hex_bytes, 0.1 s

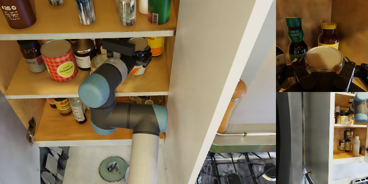R -10 519 653, 39 21 90, 92 0 -39, 69. Camera 1478, -1 75 66, 100 2 0

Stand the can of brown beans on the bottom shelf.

7D08966F2800800800A8F
